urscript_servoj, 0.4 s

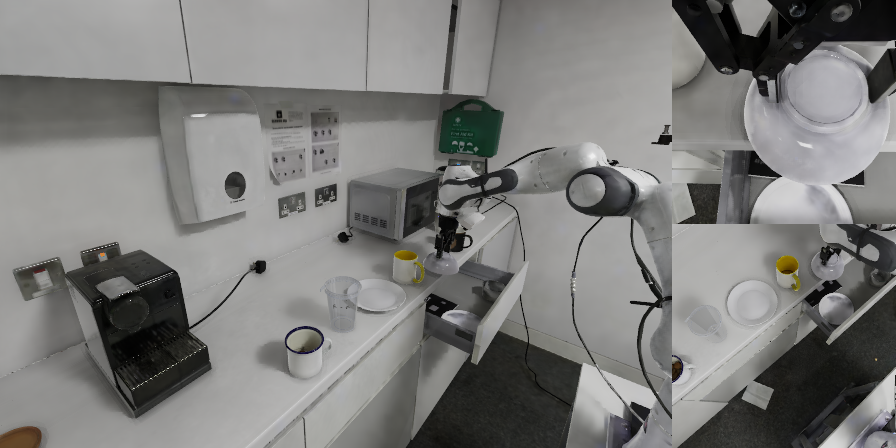R joints -40 37 15 -81 -6 117 -25, 638 -339 60, 3 4 -100, 1 -100 -4, 69. Camera 228 773 601, 61 -71 -35, -76 -65 0
servoj([-0.6959, 0.6394, 0.2568, -1.4064, -0.1089, 2.0357, -0.4330])
rq_move(53)

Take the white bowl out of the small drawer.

servoj([-0.6709, 0.6523, 0.2305, -1.3965, -0.1467, 2.0292, -0.3898])
rq_move(168)
